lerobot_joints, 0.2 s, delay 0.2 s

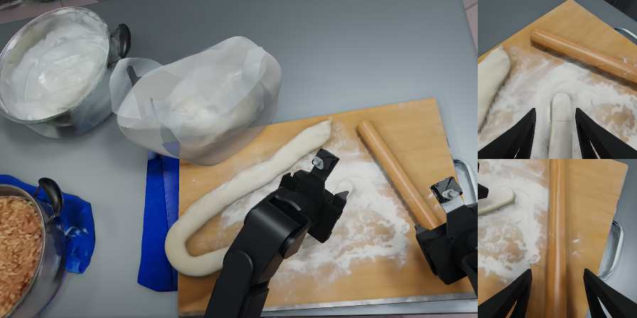R joints -30 7 19 -84 -22 17 72, 536 -66 70, 50 38 -78, 61 -79 1, 56. L joints 28 -5 -12 81 15 -14 -63, 567 97 66, 63 -33 -70, -46 -89 0, 42. Camera 358 17 747, 31 33 -89, 23 -94 -27
{"right_j1.pos": -29.6, "right_j2.pos": 6.8, "right_j3.pos": 19.1, "right_j4.pos": -84.1, "right_j5.pos": -22.3, "right_j6.pos": 17.4, "right_j7.pos": 71.9, "right_grip.pos": 56, "left_j1.pos": 28.1, "left_j2.pos": -4.8, "left_j3.pos": -12.3, "left_j4.pos": 81.5, "left_j5.pos": 15.4, "left_j6.pos": -14.2, "left_j7.pos": -63.1, "left_grip.pos": 42}

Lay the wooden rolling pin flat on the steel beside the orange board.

{"right_j1.pos": -27.8, "right_j2.pos": 6.8, "right_j3.pos": 20.1, "right_j4.pos": -81.7, "right_j5.pos": -20.3, "right_j6.pos": 17.2, "right_j7.pos": 68.7, "right_grip.pos": 56, "left_j1.pos": 25.9, "left_j2.pos": -4.0, "left_j3.pos": -13.3, "left_j4.pos": 79.2, "left_j5.pos": 13.2, "left_j6.pos": -13.4, "left_j7.pos": -58.8, "left_grip.pos": 43}
